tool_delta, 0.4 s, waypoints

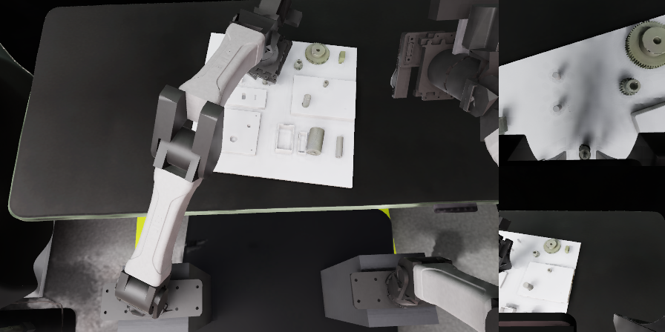R 292 549 361, -3 66 75, 100 -1 5, 74. L 30 759 505, 16 91 39, 91 2 -42, 35. Camera 786, 0 94 35, 100 0 0

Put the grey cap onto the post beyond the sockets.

R500500500 L504504502500502501501
